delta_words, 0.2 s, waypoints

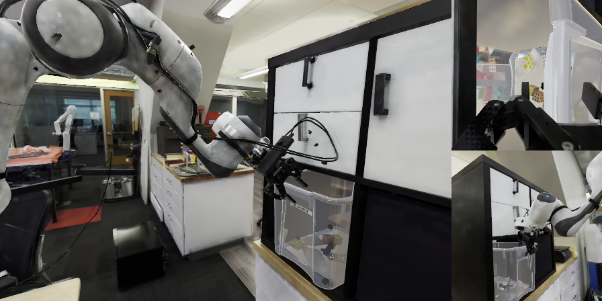R 236 232 663, 75 66 -2, -63 71 -33, 61. Camera 542, 0 15 99, 100 -2 0

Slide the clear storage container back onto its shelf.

R left 2 up 2 near 2 tipaway 0 open 1
